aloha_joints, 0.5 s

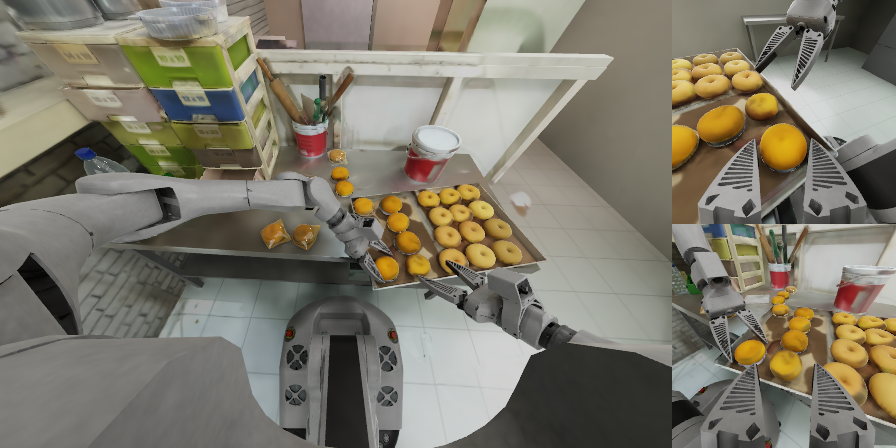R joints -135 -23 35 -145 25 -9 25, 263 -268 83, 72 37 -59, 46 -89 0, 96. L joints -9 42 92 -111 -30 22 -43, 302 -132 30, -27 -65 -71, -93 38 0, 91. Base. Head 0 54. Camera 48 25 612, 59 1 -81, 1 -100 0
[-0.158, 0.740, 1.599, -1.934, -0.531, 0.388, -0.750, 0.76, -2.358, -0.406, 0.612, -2.525, 0.440, -0.158, 0.428, 0.80, 0.000, 0.000, 0.000, 0.000, 0.950]

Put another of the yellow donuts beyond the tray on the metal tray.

[-0.191, 0.761, 1.572, -2.000, -0.569, 0.439, -0.763, 0.78, -2.358, -0.406, 0.612, -2.525, 0.440, -0.158, 0.428, 0.82, 0.000, 0.000, -0.001, 0.000, 0.948]
